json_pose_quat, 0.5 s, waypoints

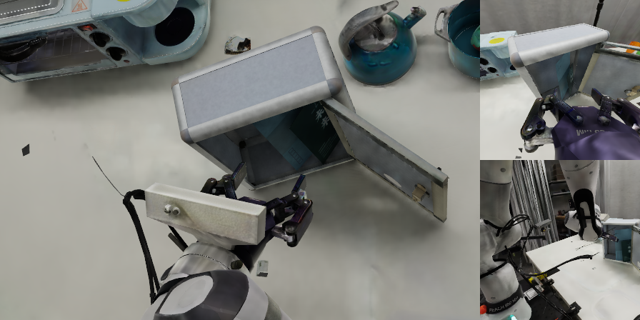R 637 56 193, 82 -12 -55, -14 -99 0, 84. Camera 457 -171 894, 25 36 -90, 14 -93 -33
{"arm": {"position": [0.637, 0.056, 0.193], "rotation": [0.034, 0.879, -0.063, 0.472], "gripper": 0.084}}

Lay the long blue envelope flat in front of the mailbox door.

{"arm": {"position": [0.699, 0.052, 0.177], "rotation": [0.018, 0.887, -0.041, 0.461]}}
